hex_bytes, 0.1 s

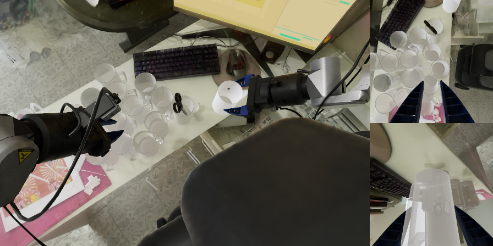R 147 718 274, -70 71 13, -19 -1 -98, 76. L -182 576 137, 37 88 30, 63 0 -78, 28. Camera 889, 0 97 25, 100 0 0

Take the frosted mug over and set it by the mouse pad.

8347D280181480D815696800800800800800800B9F
